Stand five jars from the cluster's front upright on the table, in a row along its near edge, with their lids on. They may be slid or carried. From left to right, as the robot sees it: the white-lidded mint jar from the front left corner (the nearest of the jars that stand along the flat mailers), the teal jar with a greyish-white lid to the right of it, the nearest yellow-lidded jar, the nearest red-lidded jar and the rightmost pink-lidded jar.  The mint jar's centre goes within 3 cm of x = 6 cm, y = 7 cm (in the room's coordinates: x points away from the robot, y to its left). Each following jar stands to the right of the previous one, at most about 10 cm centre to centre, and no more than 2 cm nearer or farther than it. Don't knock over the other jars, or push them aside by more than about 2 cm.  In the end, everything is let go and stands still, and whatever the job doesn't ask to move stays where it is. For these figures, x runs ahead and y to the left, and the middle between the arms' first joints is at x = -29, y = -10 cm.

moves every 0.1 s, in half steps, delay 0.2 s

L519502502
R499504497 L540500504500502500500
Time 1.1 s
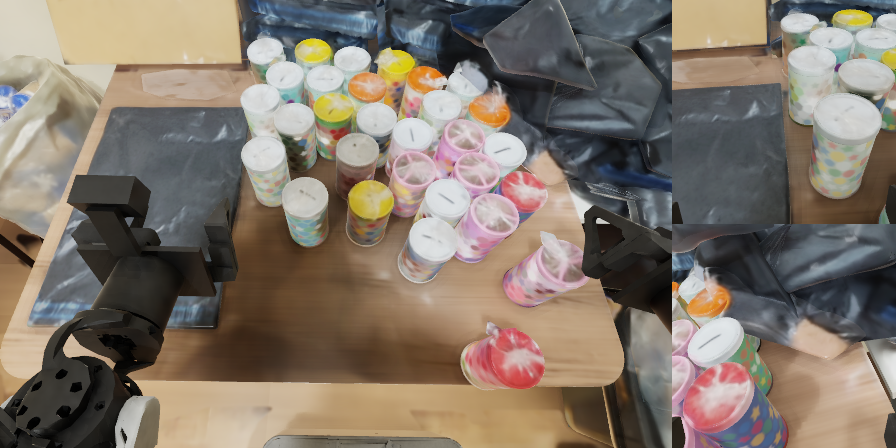C564 R580587295501535594594532487089e551577139 L458584298501534594600501499089e461578139

R499504497 L577506506493512501500
R499504497 L605510508488520501500
R498502499 L618508512484530501500
R498502499 L620510513480536504500e461520559
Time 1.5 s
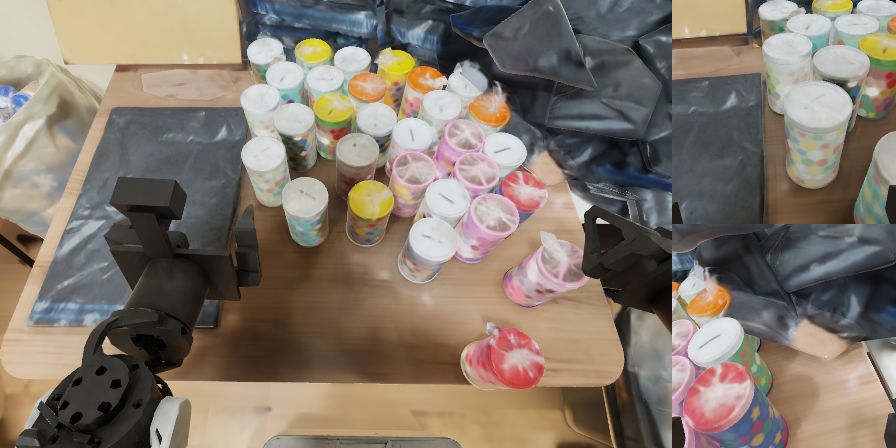C564 R580587295501535594594532487089e551577139 L470587298507539592600502492089e460579141

L617512516480536506500e457524572
L616510518481536507500
L603510516487528505500
L590506516492520503500
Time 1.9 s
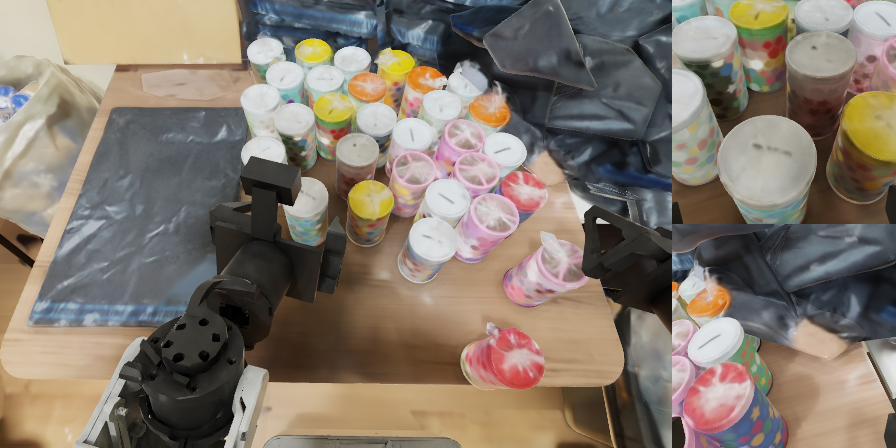C564 R580587295501535594594532487089e551577139 L494593299527554579594500467089e456583151

L563504512497508501500
L546502506498504499500
L527496504
L512494503
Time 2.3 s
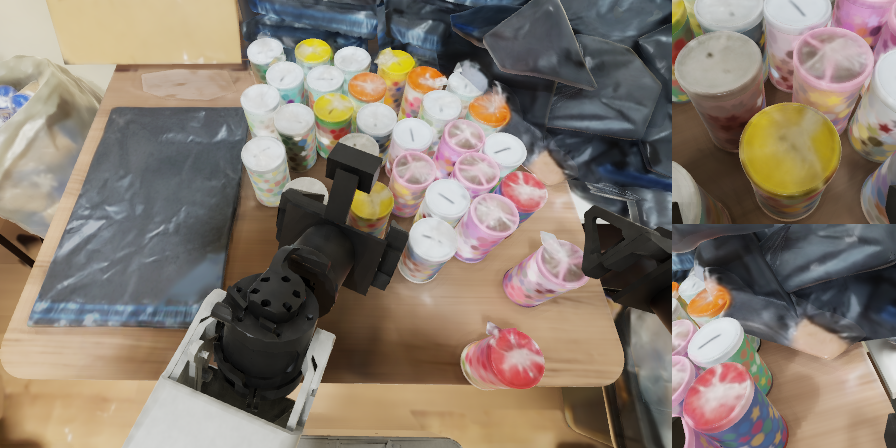C564 R580587295501535594594532487089e551577139 L508595301534558574591500459089e455585159

L505492504
L505492503
L505492503
L505492503
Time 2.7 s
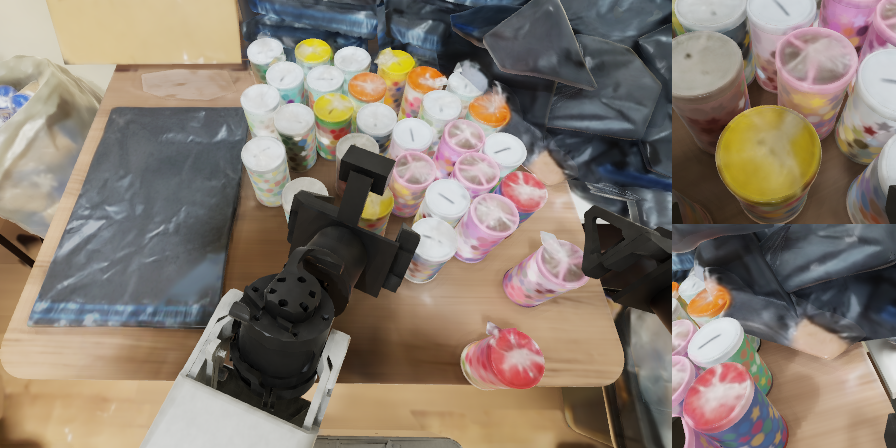C564 R580587295501535594594532487089e551577139 L509595301534558574591499458089e456585160

L503492504
L501496503
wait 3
L503512508500494500500
L503524517500486500500
L509544528500480500500
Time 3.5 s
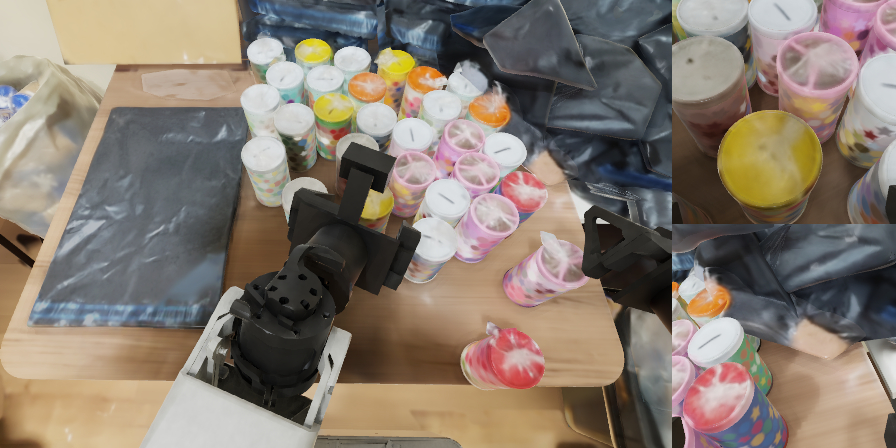C564 R580587295501535594594532487089e551577139 L509595302533558574591500459089e459585160

L511556532501478498500
L514560531499486497491
L513558528498496499491
L504540524500500500488e490506526
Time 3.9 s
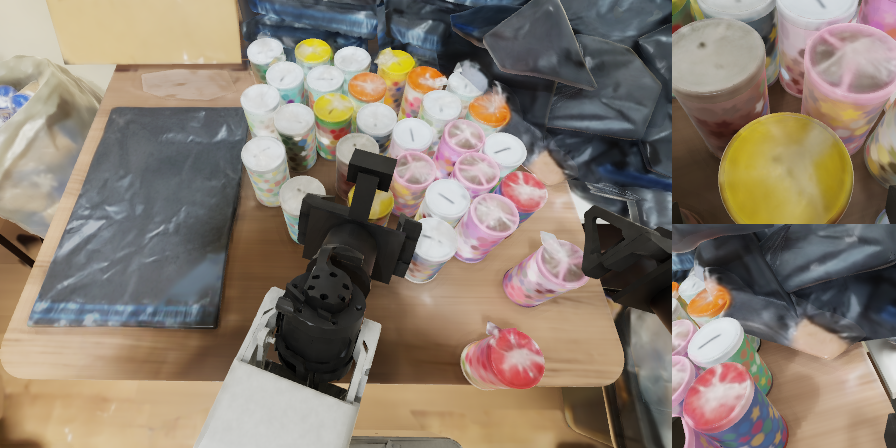C564 R580587295501535594594532487089e551577139 L511605307523558578596500472086e467585161

L498526519500500500494e481506522
L497518510500500500494
L502512505
L504508500500502500460
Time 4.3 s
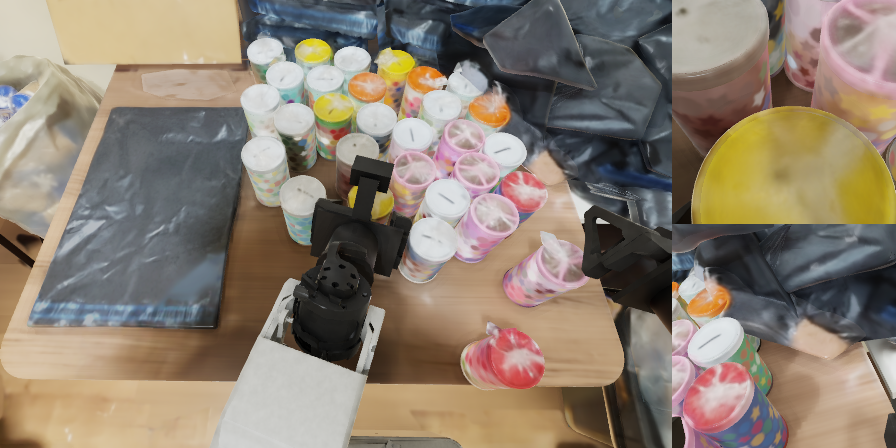C564 R580587295501535594594532487089e551577139 L510611311522558578596501472073e468586164

L503504499498502499460
L502500501500500500460
L502498501501500498460
L503500499501500498460
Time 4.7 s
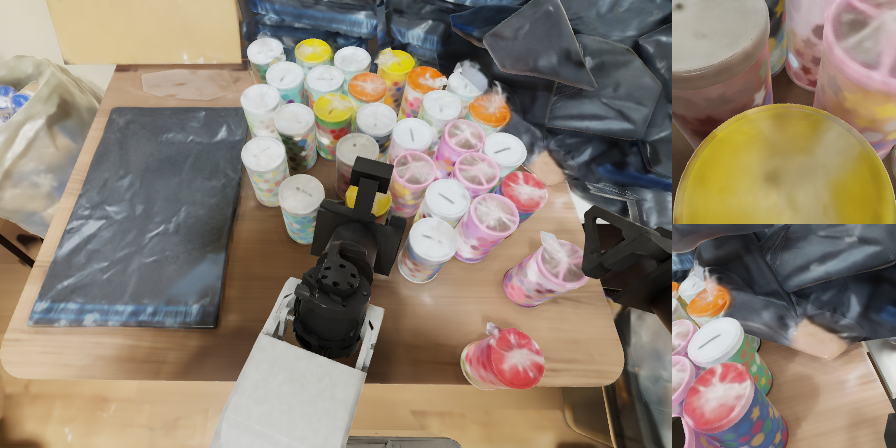C564 R580587295501535594594532487089e551577139 L511612312522558578596501472062e468586165

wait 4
L499482493
L498464486
L497454445500512500490
L498458411500524500490
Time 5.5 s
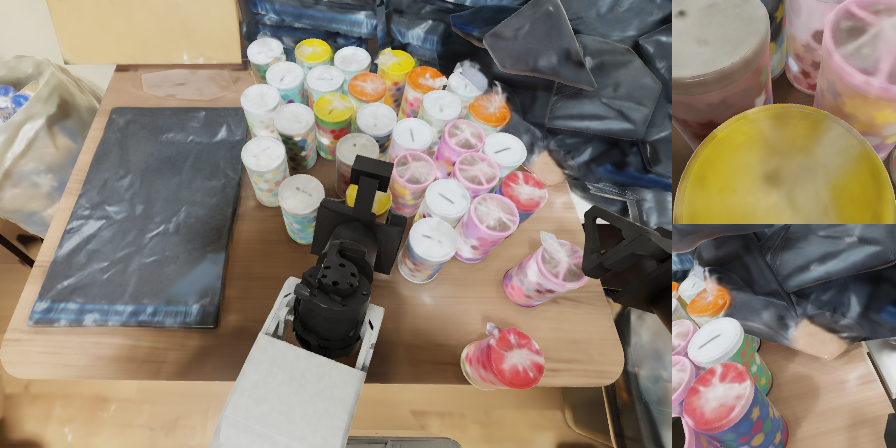C564 R580587295501535594594532487089e551577139 L511609311523558579596500472062e465586162

L502484375496544503490
L506506363497556505490
L516524364498556504490e339462456
L528526363501554503490e353456459
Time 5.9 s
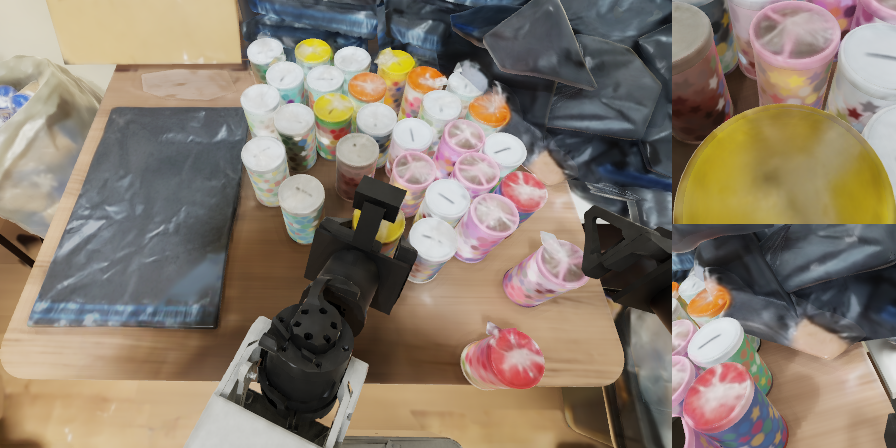C564 R580587295501535594594532487089e551577139 L513603294539558572588499453062e451583154

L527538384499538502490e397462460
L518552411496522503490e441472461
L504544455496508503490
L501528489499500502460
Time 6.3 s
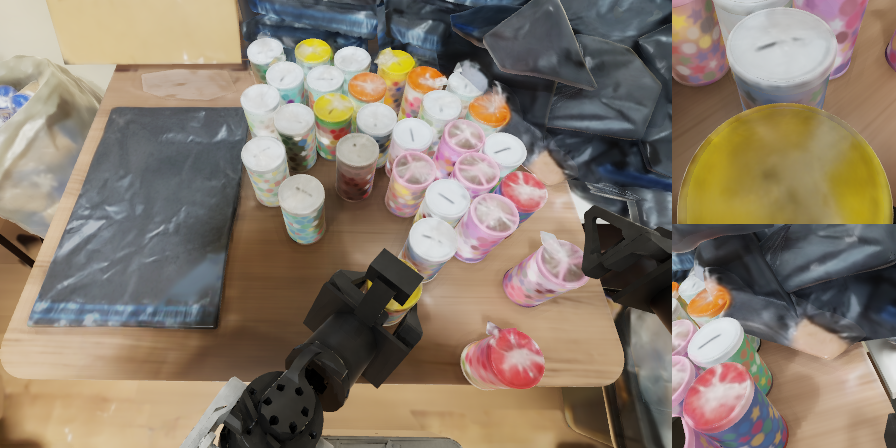C564 R580587295501535594594532487089e551577139 L518609274555558560574500433050e435578149

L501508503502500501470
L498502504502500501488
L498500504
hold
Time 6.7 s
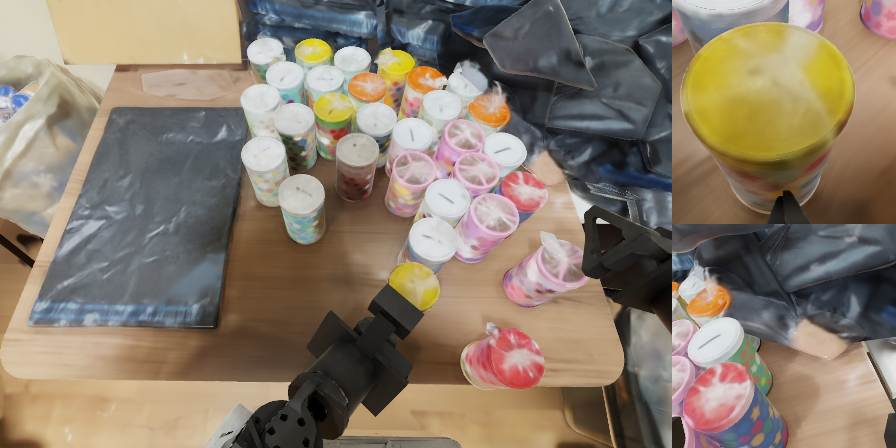C564 R580587295501535594594532487089e551577139 L518612273555558560574499433000e432577147

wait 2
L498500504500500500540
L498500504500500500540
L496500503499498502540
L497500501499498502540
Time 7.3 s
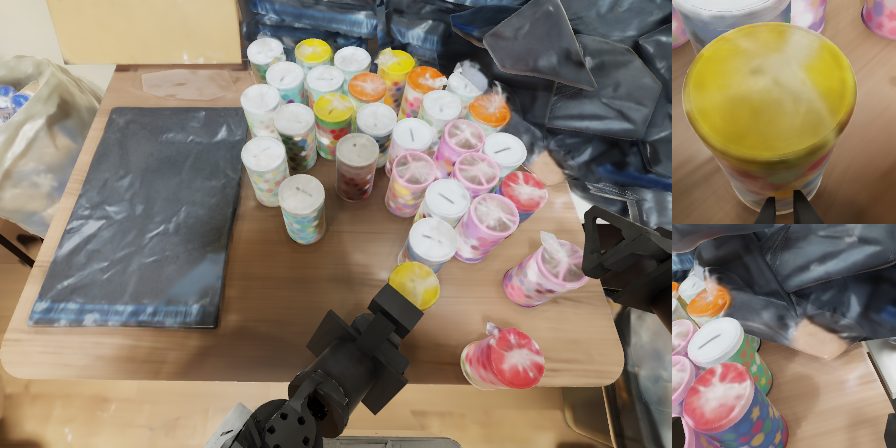C564 R580587295501535594594532487089e551577139 L518612273555558560574500433028e432577147

L497498501497500501540
L496500503497500501531
L511500519499500502512
L526498534
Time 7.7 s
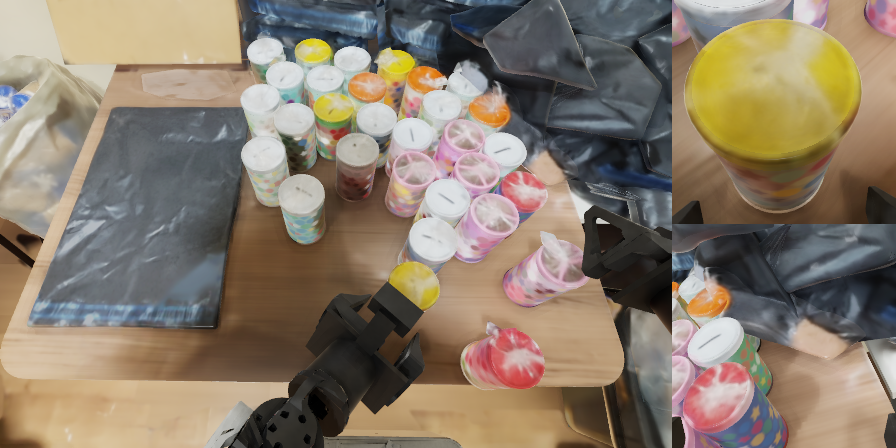C564 R580587295501535594594532487089e551577139 L517612273554559560574500433082e433578148

L533496542500500500492
L534494536501500498492
L522498524501500498495
L514502513
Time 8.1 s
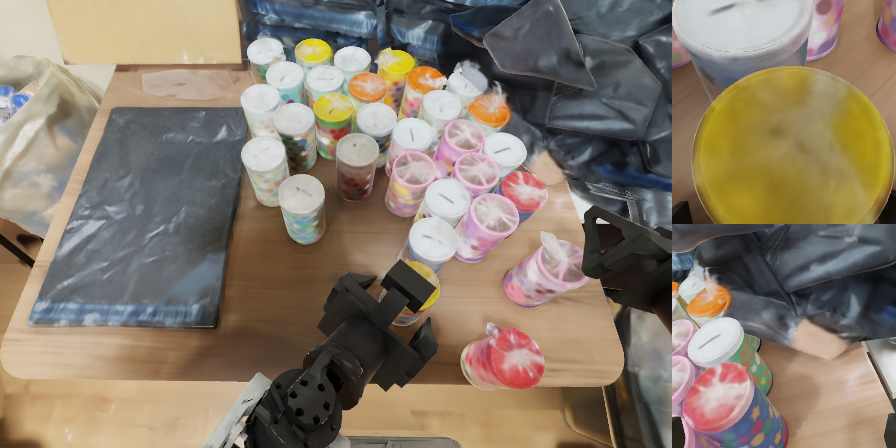C564 R580587295501535594594532487089e551577139 L522612280554559560575500433076e437580153

L505502504498500499460
L503502499497500501460
L502502496497500501460
L501500498500500500460
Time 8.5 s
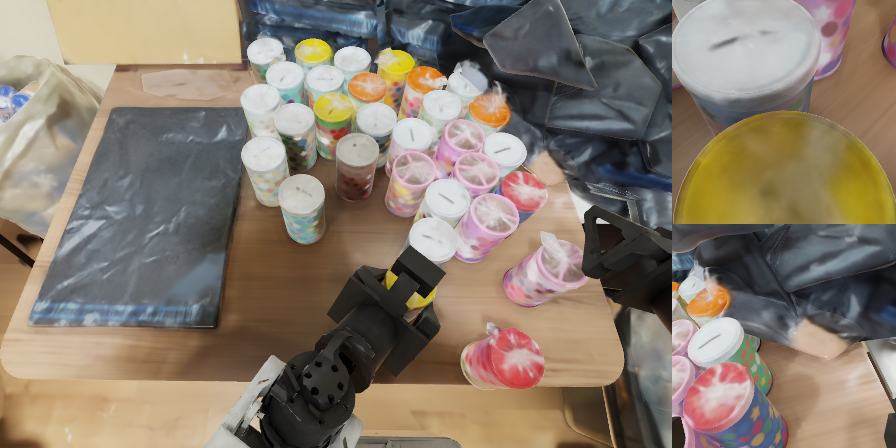C564 R580587295501535594594532487089e551577139 L524612282554559560575500433062e439581155

L501502498500500500460
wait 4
L498484495
L495468491
L480470473
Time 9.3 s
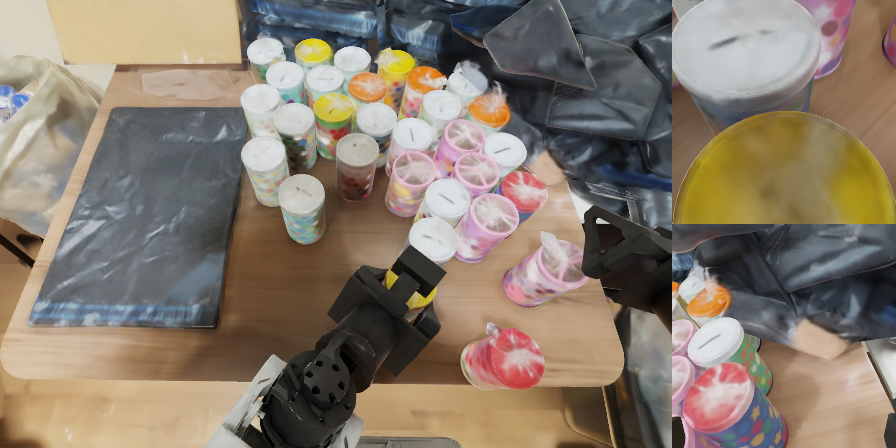C564 R580587295501535594594532487089e551577139 L523612282553559560575500433062e438581155

L467482458
L464514454
L472532466
L485530484
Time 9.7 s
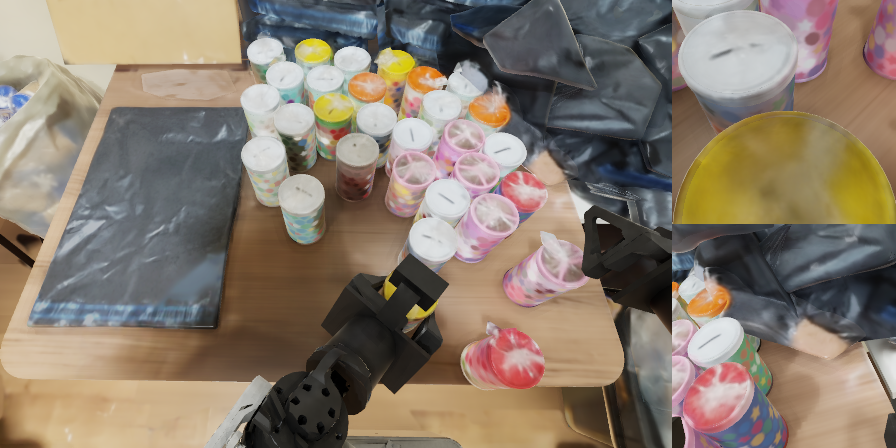C564 R580587295501535594594532487089e551577139 L520608275554559560574500433062e436579151

L490520497
L495508502
L496504503
L496502503
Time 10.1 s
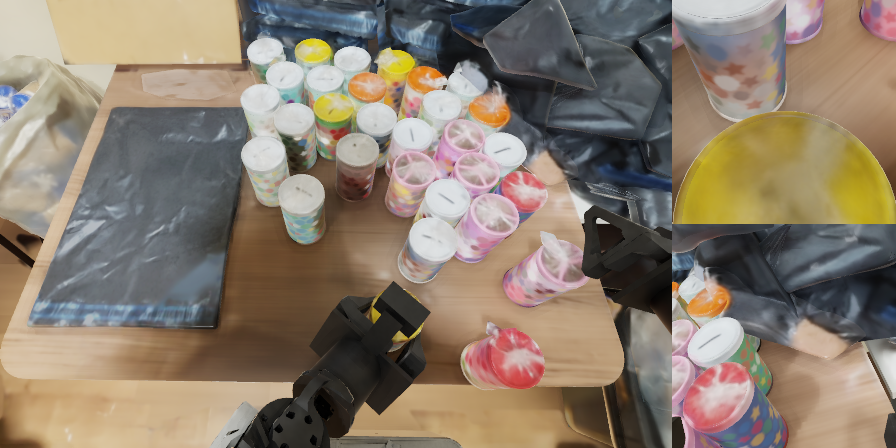C564 R580587295501535594594532487089e551577139 L519612273554559560574500433062e433577147

L495502502
L495502502
L495502502
L496502503
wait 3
R493500488 L498500499500500500515
R485502475498498499500 L498500499500500500514
R470506446494492495500e561478432 L498482499500500500514
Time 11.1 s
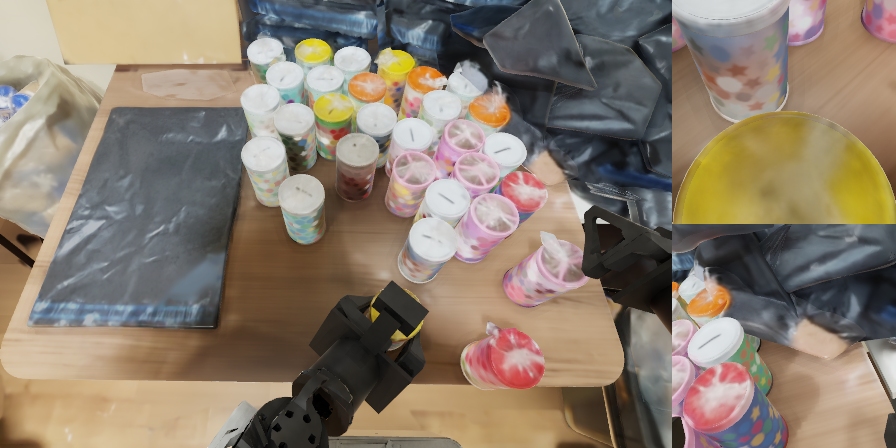C564 R580587294501535594594532487089e552576137 L519612273554559560574500433063e433577147

R459508427490486489500e591468413 L500460496
R452510406482472478500e622458399 L496426494
R452514393476464471500e622448403 L490402493
R450516392473462469500e613446417 L478412505501486498511
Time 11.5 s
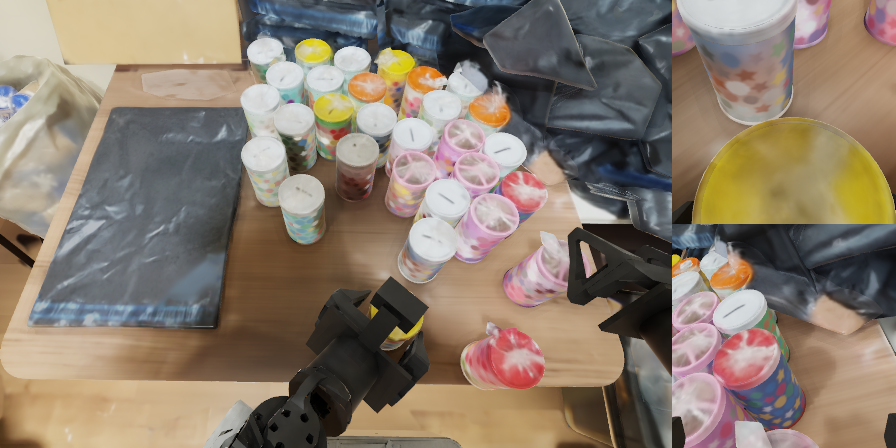C564 R572587284495540592596527494089e562572127 L517606273553560560575500434075e434577147

R445514396472462471500 L470432517503474499511
R449514402475464473500 L453464537501460498506
R453514409479468474500 L443476555500454496500
R457514419485476484500 L424490575501458494500
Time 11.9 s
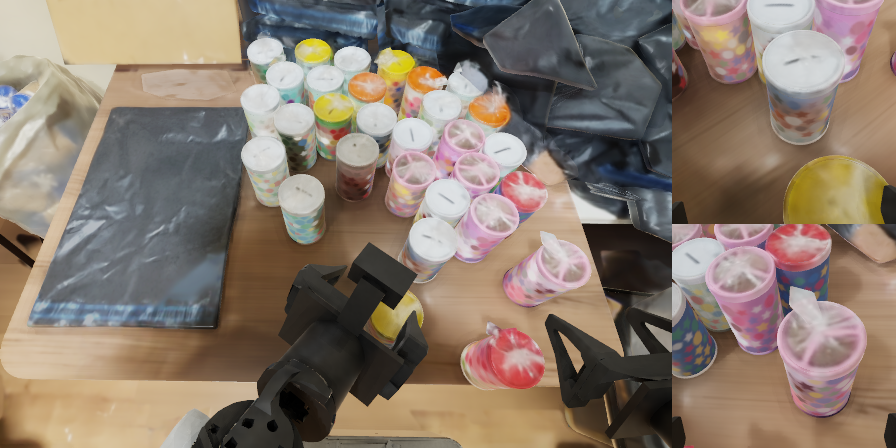C564 R563591264485558580599507514089e580562113 L510593277542559569584502446085e439578145

R465512430489484490500 L421500582501466494500
R477508451494492495500e534466474 L430504577502478496500
R482504467e528474483 L438502570503488499500
R494502484 L461502548
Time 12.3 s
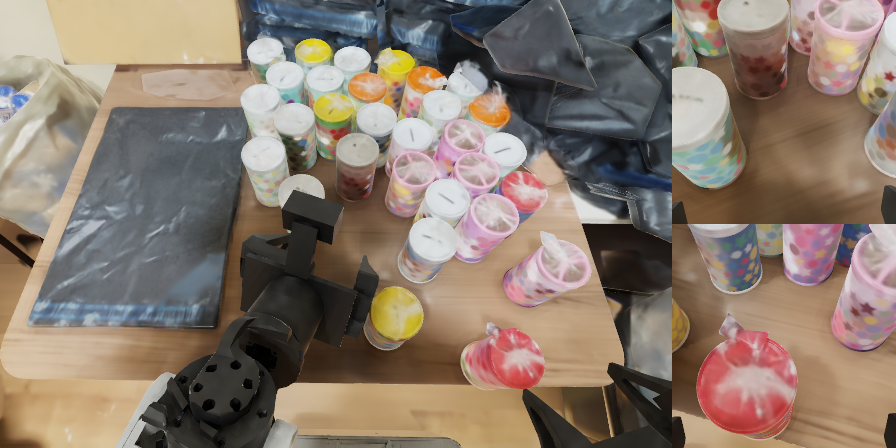C564 R555594251480566572596500527089e591555107 L492594292524559578595501470085e451581146

R500500496 L476502533
L491498514
R499496502e510500503 L500496504
Re510500503 L504496500
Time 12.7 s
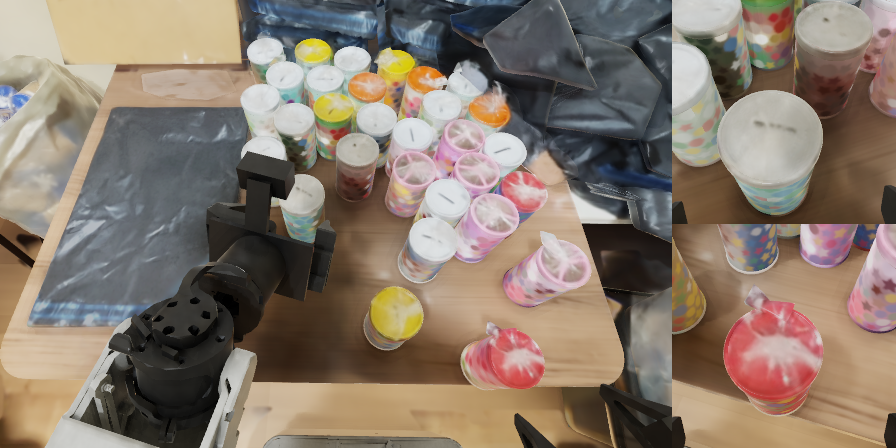C564 R554594248480567572596500528089e594552105 L486594299522558578596501472085e451583152

L504496500
L505496498
L505496498
L504496500
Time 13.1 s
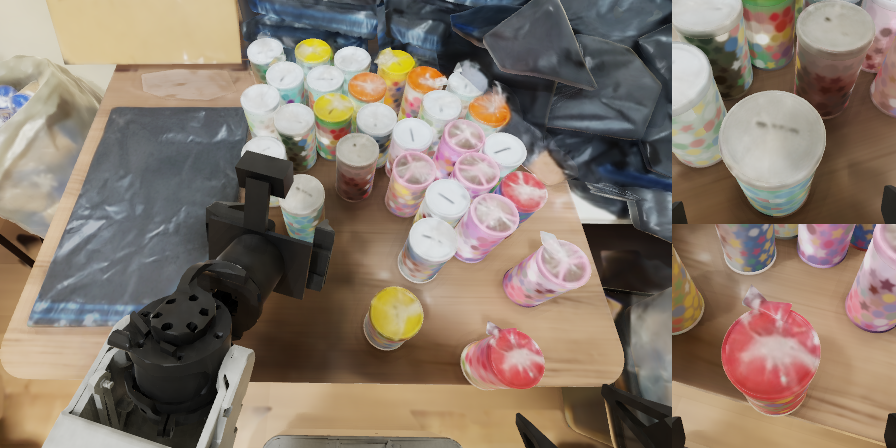C564 R554594249480566572596500527089e594553106 L486594300523558578596500472085e451583153

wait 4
R496514509 L499510511
R490526522 L500522522
R485548537 L503540539
R482560547 L505552549
R482562547501500498491e496548554 L509550546500498500493
R488558543501500498491e503542550 L508544539500498500493
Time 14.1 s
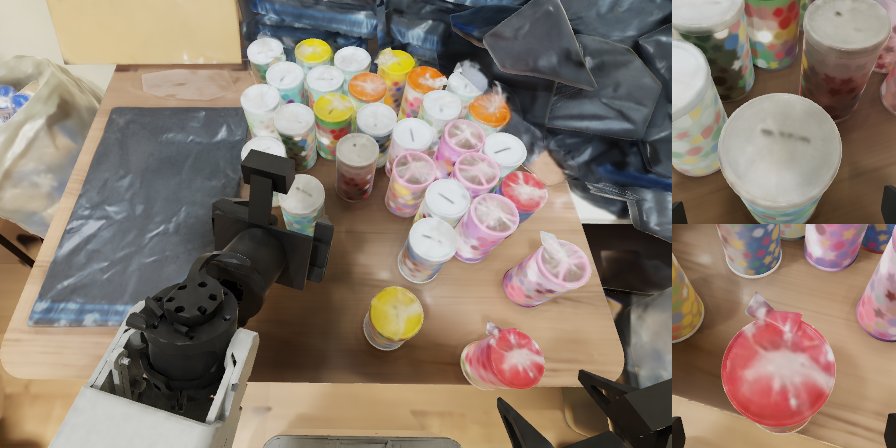C564 R551602254479566572596500528089e593558111 L486601306523558578596501472085e451584157

R494542531500500500488 L509530527500500500490
R497532521498500499493 L508518520500500500495
R498518513500500500494 L503510512502500501495
R498512508 L505508509
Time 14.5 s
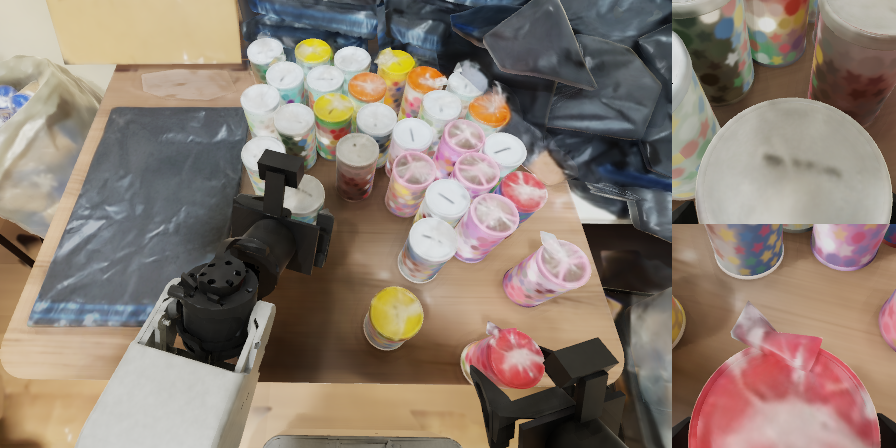C564 R549610261480566572596499528073e593564118 L487608311523559578596500472073e452585162

R497510501498500499460 L505506503500500500460
R498506499498500499460e507502503 L502502501500500500460
R500502500500500500460e509500504 L502498501500500500460
R500502500500500500460 L501498503500498500460
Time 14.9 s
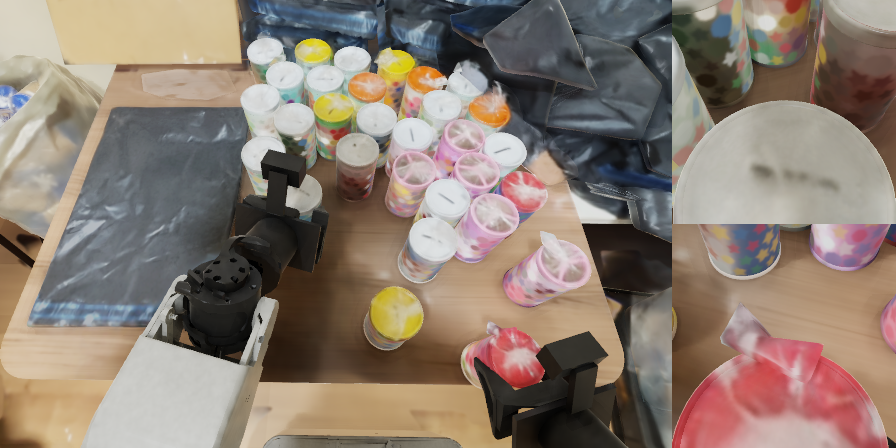C564 R549611262480566572596499527058e593565119 L487609312523558578596500472060e452585163

R503502499500500500460 L501500503500498500460
Le495500502
Le492500503
hold
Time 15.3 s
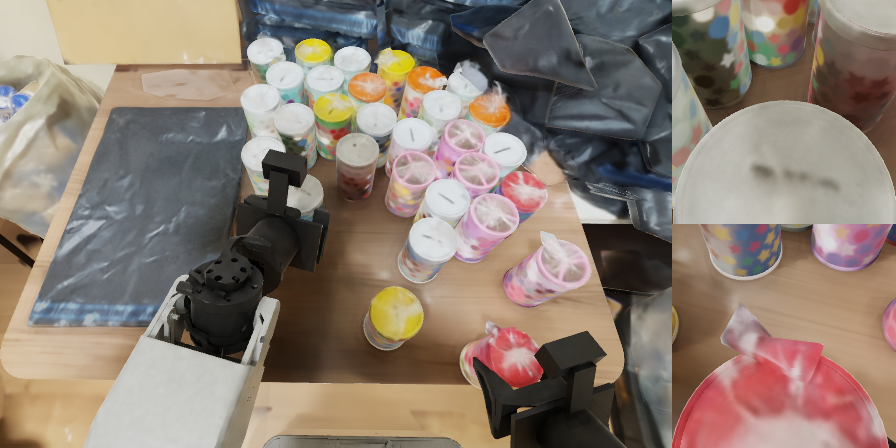C564 R549611262480566572596499527058e593565119 L488609312523558578596500472060e453585163

hold
hold
R497490501 L501480494
R496478503 L502462486
R489472515 L510452447
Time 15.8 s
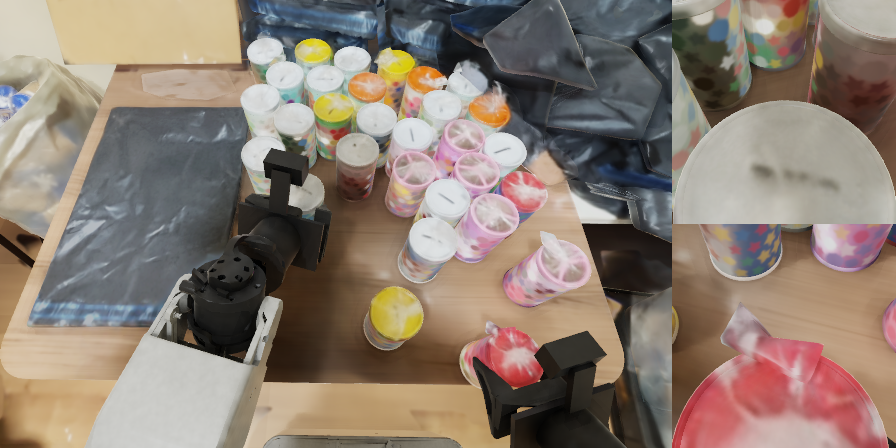C564 R549611262480566572596500527058e593566120 L488609312522558578596500472060e452585162

R482468529 L515456412
R469478547 L521488373
R463486560 L526508357496504500490
R468502553e484538557 L519524363e480446371
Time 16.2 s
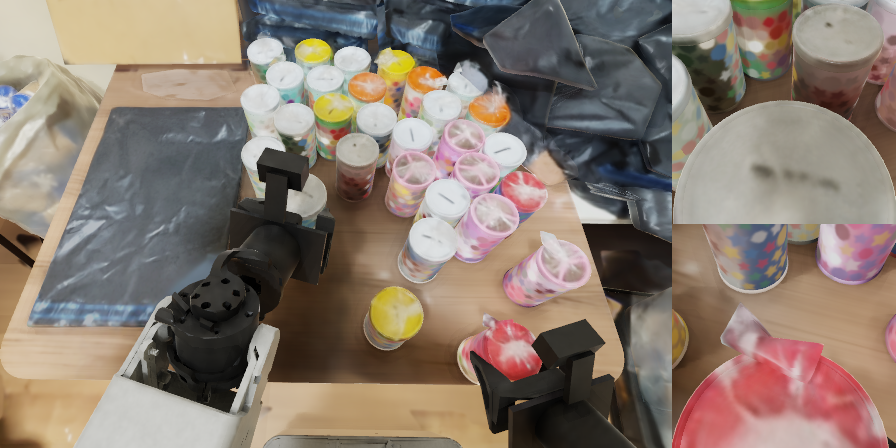C564 R545607265479567572596500528058e591568124 L491599299523557579596500472060e452582152

R478514541e494528546 L517530368e477440376
R489520523 L514540402e484452408
R498520514 L510546432e490466438
R498518504 L502538468
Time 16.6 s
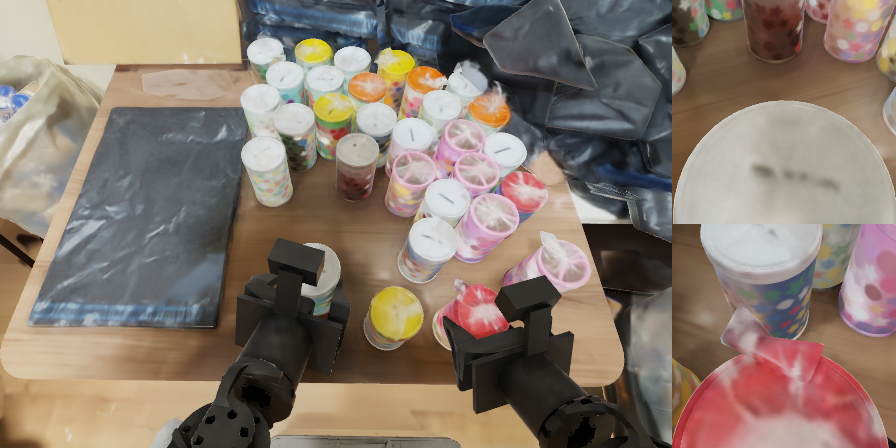C564 R540609274479566573596500527058e588574131 L494604278524558578596499471060e450575134

R497514501 L498524490
R500506500 L496510498
L498504499
hold
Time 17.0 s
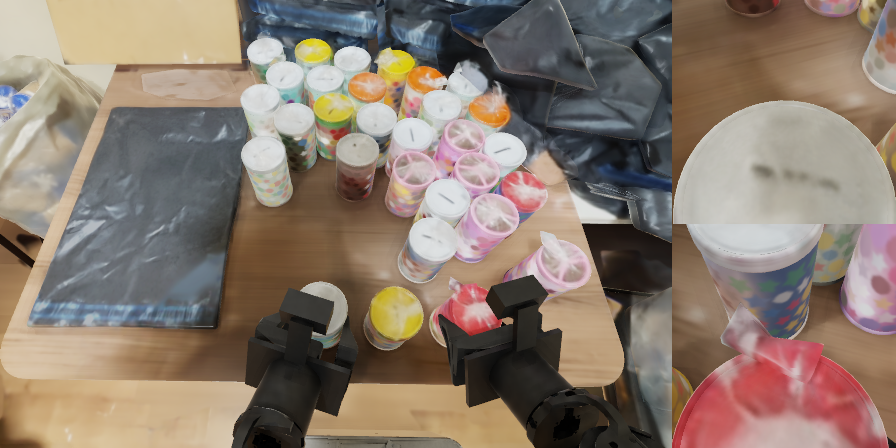C564 R540611274479566573596500527058e588574133 L496609274525558577596499470060e449572128

hold
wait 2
R500502500498498499519 L500500500500500500517
R500502500498498499519 L500500500500500500517
R501486498500500500518 L499480497500500500516
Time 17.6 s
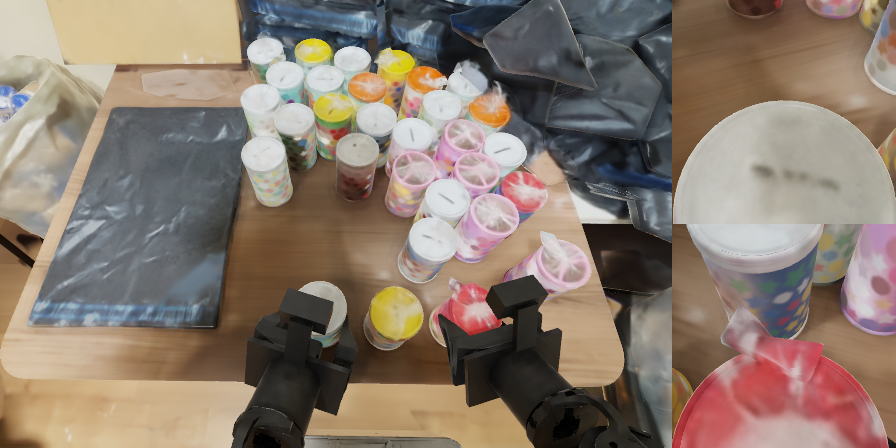C564 R540611274480566573596500527058e588574133 L495609274524558578596499471060e449572128

R501468498 L497460492
R502440492500498500500 L495432493500498500509
R504420491 L491416496500496500508
R512414493504502500510 L479428525500484500508
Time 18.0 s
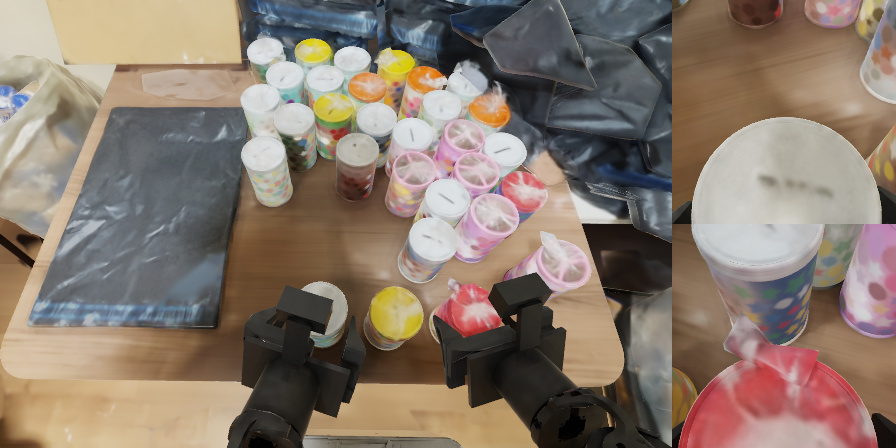C564 R540607274479566572596500528076e588574132 L495603273524558578596499471078e450572128

R520422492506508501510e502492486 L469448552500474500500
R540450495508520502506 L459474589501470498500
R552470498510528503500 L452482614502472496500
R578492504510534503500 L444496626501476498500
